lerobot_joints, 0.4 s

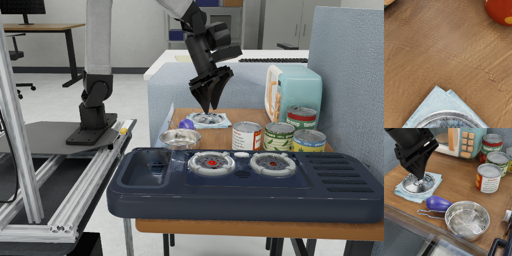R joints 29 97 58 -38 27 66, 298 118 44, 39 -29 -87, -64 -77 -2, 34. Camera 307 -750 329, -6 93 -37, 100 7 0
{"j1.pos": 28.9, "j2.pos": 97.1, "j3.pos": 58.2, "j4.pos": -38.0, "j5.pos": 26.7, "j6.pos": 65.6, "grip.pos": 46}

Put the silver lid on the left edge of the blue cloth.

{"j1.pos": 28.9, "j2.pos": 97.7, "j3.pos": 58.1, "j4.pos": -38.1, "j5.pos": 26.5, "j6.pos": 66.0, "grip.pos": 46}
